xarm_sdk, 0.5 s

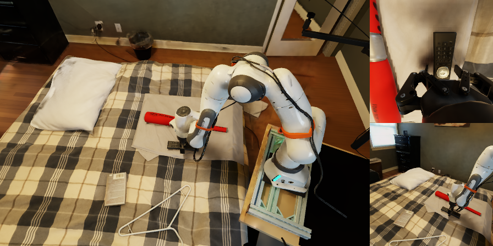R 516 20 12, -1 0 -100, -34 94 1, 76. Camera 231 620 1187, 24 -53 -81, -91 -42 0
arm.set_servo_cartesian([515.8, 20.3, 12.2, 179.7, -0.2, -160.0])
arm.set_gripper_position(744)

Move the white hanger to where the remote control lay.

arm.set_servo_cartesian([505.4, 43.2, 81.3, 181.1, 1.0, -163.0])
arm.set_gripper_position(848)
